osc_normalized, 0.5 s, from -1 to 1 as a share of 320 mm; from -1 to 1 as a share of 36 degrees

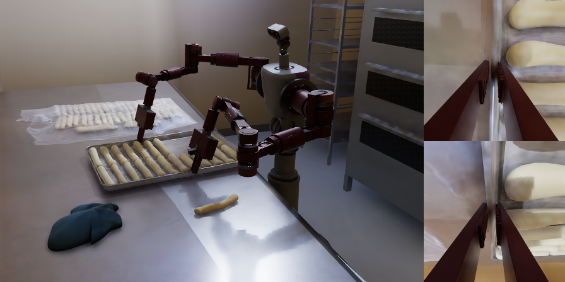R 687 -216 43, 28 7 -96, -22 98 1, 9. L 486 210 40, 35 11 -93, 20 -98 -4, 10. Base. Camera 766 1852 777, -20 -92 -34, -98 21 0

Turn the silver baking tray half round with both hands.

[0.080, 0.003, -0.003, -0.009, -0.001, 0.156, 1.00, -0.047, -0.064, -0.004, 0.000, -0.002, 0.150, 1.00, 0.000, 0.000, 0.001]
